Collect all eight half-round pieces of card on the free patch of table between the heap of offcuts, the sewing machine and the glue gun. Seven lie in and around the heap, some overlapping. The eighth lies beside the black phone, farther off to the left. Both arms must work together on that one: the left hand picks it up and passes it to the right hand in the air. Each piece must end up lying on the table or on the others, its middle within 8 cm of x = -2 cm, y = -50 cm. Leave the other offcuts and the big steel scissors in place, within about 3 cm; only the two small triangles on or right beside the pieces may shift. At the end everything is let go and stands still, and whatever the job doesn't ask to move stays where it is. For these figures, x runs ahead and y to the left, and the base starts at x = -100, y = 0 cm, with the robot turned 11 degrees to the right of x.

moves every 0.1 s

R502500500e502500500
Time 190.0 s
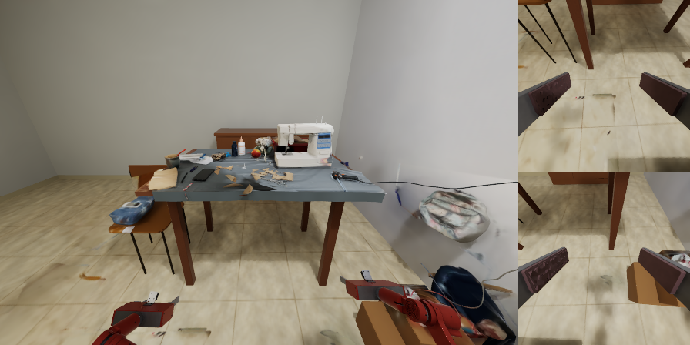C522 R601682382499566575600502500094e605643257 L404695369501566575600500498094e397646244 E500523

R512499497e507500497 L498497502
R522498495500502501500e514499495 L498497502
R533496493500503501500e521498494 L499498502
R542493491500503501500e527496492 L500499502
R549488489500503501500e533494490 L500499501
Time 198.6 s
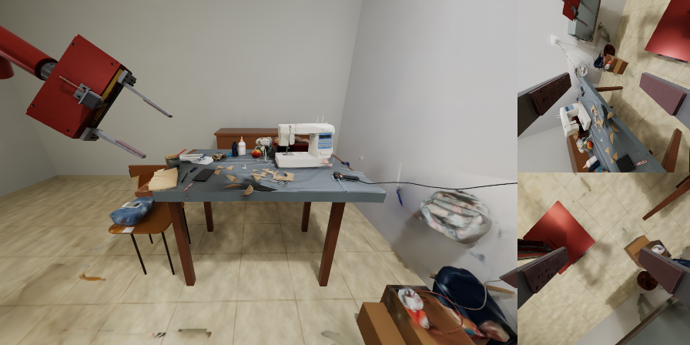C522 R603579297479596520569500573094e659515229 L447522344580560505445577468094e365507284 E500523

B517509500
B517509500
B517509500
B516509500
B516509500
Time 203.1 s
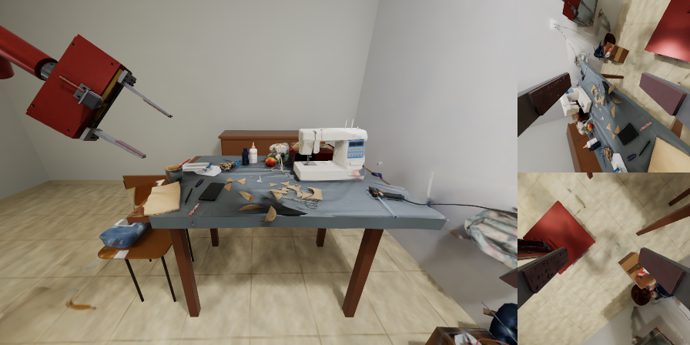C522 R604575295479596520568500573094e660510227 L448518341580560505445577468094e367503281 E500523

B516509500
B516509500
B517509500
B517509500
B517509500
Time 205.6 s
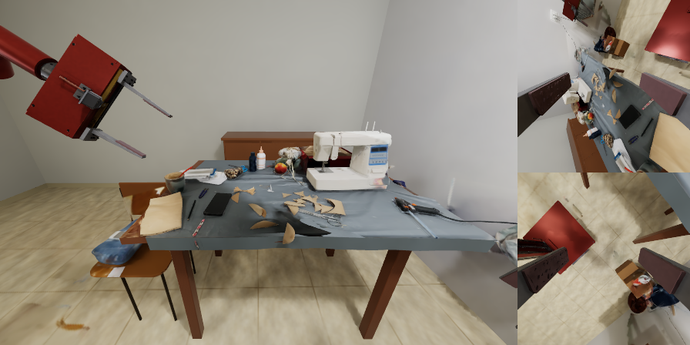C523 R604578295479596520569500572094e659513227 L448520343580560504444577469094e366506284 E500523

B517509500
B517509500
B517509500
B516509500
B516509500
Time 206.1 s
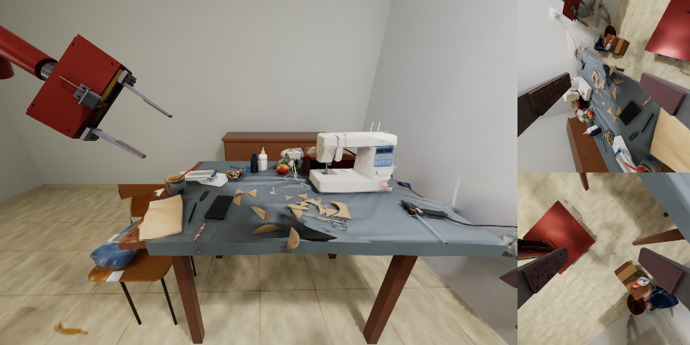C522 R603574294479596520569500572094e659510226 L448517342580560504444577469094e366502283 E500523

B516509500
B516509500
B517510500
B517510499
B517510500
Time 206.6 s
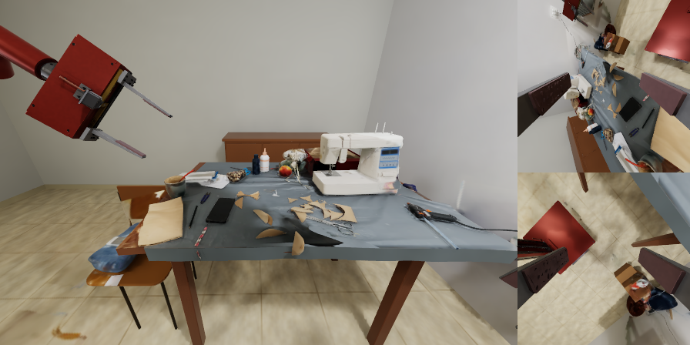C522 R602578291479596520568500573094e658514223 L446521338580560505445577468094e365506277 E500523

B517509500
B516509500
B516509500
B516509500
B516509500
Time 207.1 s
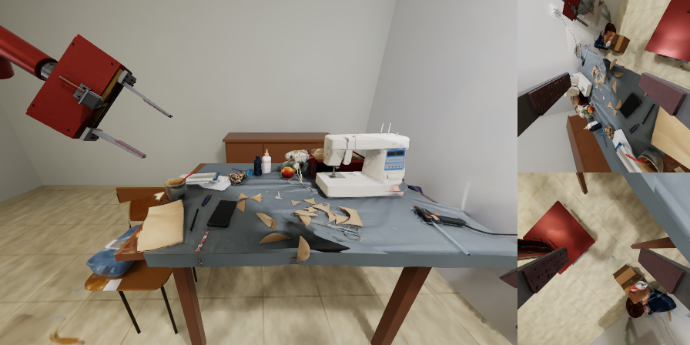C523 R602576296479596520569500572094e658512228 L447519345580560504444577469094e365504285 E500523

B516509500
B516509500
B517509500
B517509500
B517509500
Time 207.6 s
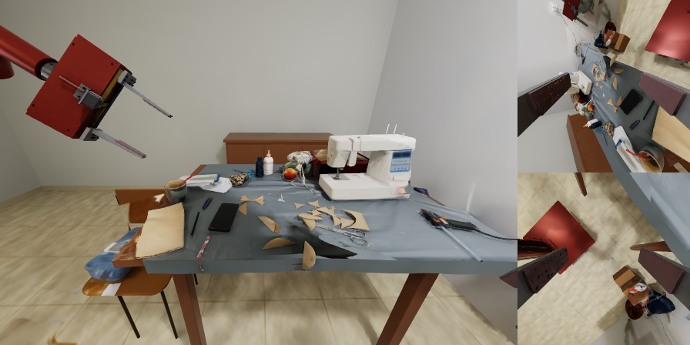C522 R604576295479596520569500573094e660511227 L448518342580560505445577468094e367504282 E500523

B517509500
B516509500
B516509500
B516509500
B516509500
